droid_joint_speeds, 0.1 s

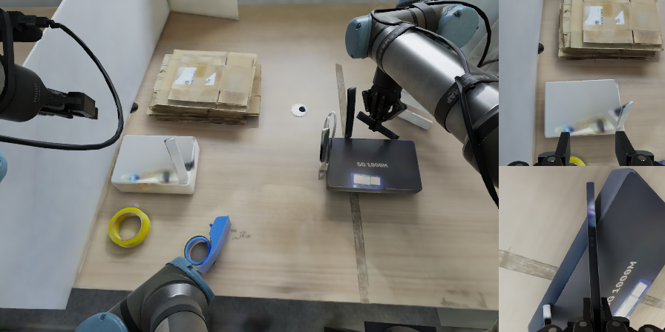R joints -77 -120 -78 -98 100 72, 561 -263 133, -47 4 -88, -77 -50 39, 8. L joints -46 -55 -111 -86 72 41, 372 361 403, 45 -3 -89, -2 -100 2, 43. Camera 78 20 791, 46 7 -89, 7 -100 -4

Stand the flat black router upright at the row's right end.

[0.02, -0.09, -0.02, 0.04, -0.02, 0.00, 1.00, 0.00, 0.00, 0.00, 0.00, 0.00, 0.00, 0.51]
